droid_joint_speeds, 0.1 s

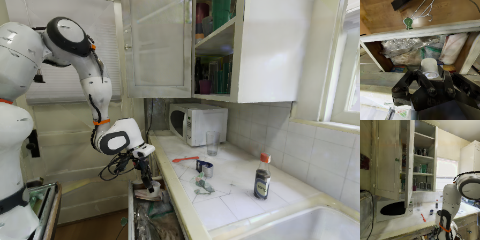R joints 45 30 -31 -152 14 189 27, 452 9 -58, 24 -22 -95, 42 90 -10, 56. Camera 209 -572 390, 56 80 -20, 82 -57 0

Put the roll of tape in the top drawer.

[-0.54, 0.28, 0.40, 0.21, -0.17, 0.16, 0.03, 0.82]
